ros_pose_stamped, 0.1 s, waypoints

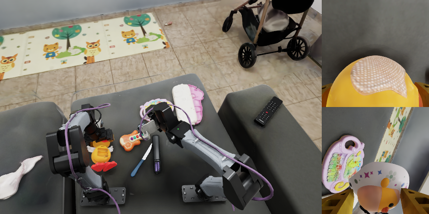R 322 1 203, 69 42 -58, 38 48 79, 48. L 254 268 39, -8 -12 -99, 25 -96 10, 82. Camera -109 -17 935, 54 -3 -84, -3 -100 1
right_pose: {position: {x: 0.3222, y: 0.0010, z: 0.2025}, orientation: {x: 0.353, y: 0.817, z: 0.371, w: 0.265}}
right_gripper: {position: 0.0480}
left_pose: {position: {x: 0.2540, y: 0.2680, z: 0.0394}, orientation: {x: 0.990, y: 0.121, z: -0.049, w: 0.055}}
left_gripper: {position: 0.0822}

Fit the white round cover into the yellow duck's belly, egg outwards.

right_pose: {position: {x: 0.3219, y: 0.0009, z: 0.2016}, orientation: {x: 0.355, y: 0.816, z: 0.373, w: 0.262}}
right_gripper: {position: 0.0436}
left_pose: {position: {x: 0.2521, y: 0.2676, z: 0.0385}, orientation: {x: 0.990, y: 0.123, z: -0.038, w: 0.059}}
left_gripper: {position: 0.0412}
